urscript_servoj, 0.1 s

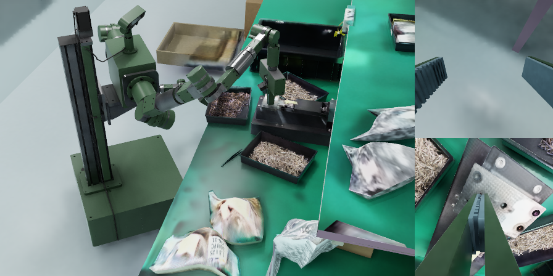R joints 56 48 -32 -80 -54 -104 36, 516 -511 136, 4 0 -100, 8 100 1, 1. L joints -84 -87 103 -97 12 43 -18, 642 388 -488, 75 -1 -67, -2 -100 0, 86. Torso joints 349. Base. Head -45 30. Camera -309 -1987 1296, 28 73 -63, 94 -35 0
servoj([0.9762, 0.8422, -0.5559, -1.3941, -0.9440, -1.8183, 0.6272]) # right
rq_move(252) # right
servoj([-1.4587, -1.5242, 1.7961, -1.6868, 0.2162, 0.7500, -0.3145]) # left
rq_move(0) # left
set_torso([0.349])
set_base([0.000, 0.000, 0.0000])
set_head([-0.7862, 0.5227])

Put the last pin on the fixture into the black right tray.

servoj([0.9928, 0.8437, -0.5553, -1.3499, -0.9438, -1.8642, 0.5926]) # right
rq_move(255) # right
set_base([0.000, 0.000, -0.0001])
set_head([-0.7836, 0.5226])
